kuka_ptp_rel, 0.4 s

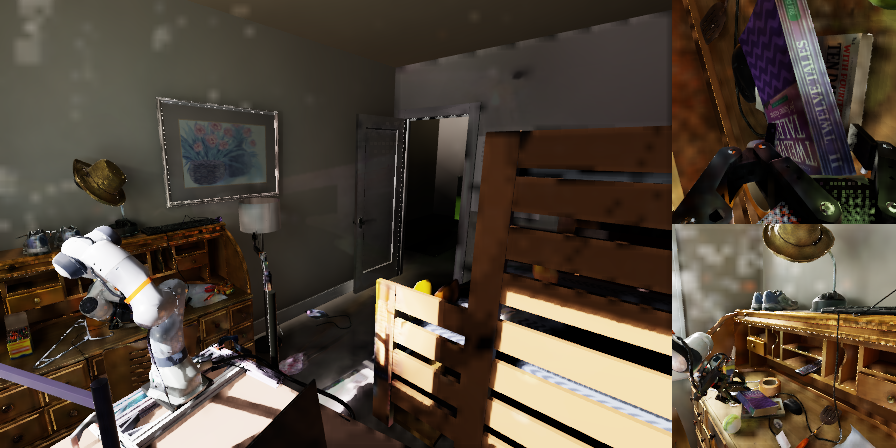R joints 35 44 -41 -114 -112 166 73, 648 -109 64, 59 -55 -59, -44 40 -81, 62. Camera -1104 565 919, 52 -83 -23, -85 -53 0

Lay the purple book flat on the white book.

PTP_REL {A1 -0.46, A2 -0.26, A3 0.59, A4 -0.05, A5 0.11, A6 -0.46, A7 -0.18}
GRIP(61.7)
